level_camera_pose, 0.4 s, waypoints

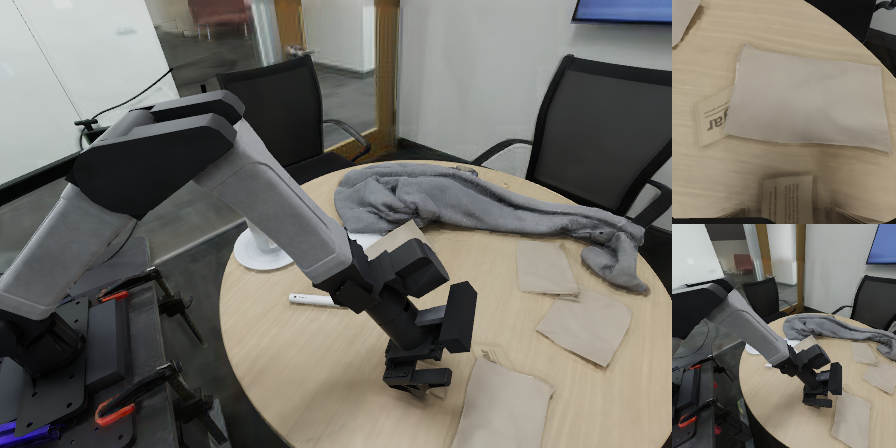R 98 522 261, 58 77 -26, -40 0 -92, 72. Camera 535, -5 62 78, 100 8 0
R524630315558577474460500408072

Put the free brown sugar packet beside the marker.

R524631315558577474460499408065
